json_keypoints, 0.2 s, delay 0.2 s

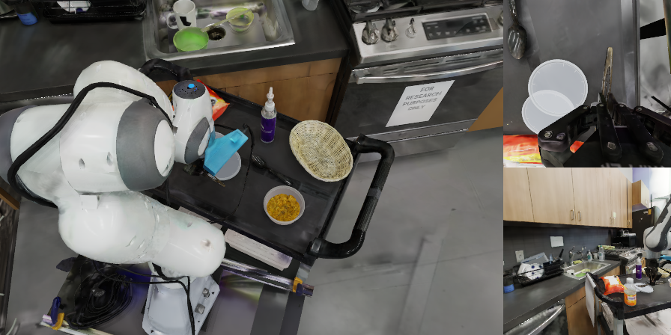R 296 35 82, -3 -1 -100, -92 38 2, 11. Camera -230 -234 1078, 49 12 -86, 24 -97 0
{"arm": {"points": [299.1, 36.1, 201.5, 309.9, 29.3, 81.2, 281.6, 41.0, 81.9]}}

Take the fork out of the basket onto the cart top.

{"arm": {"points": [287.4, 49.2, 158.8, 296.5, 45.1, 38.8, 278.0, 52.6, 38.8]}}
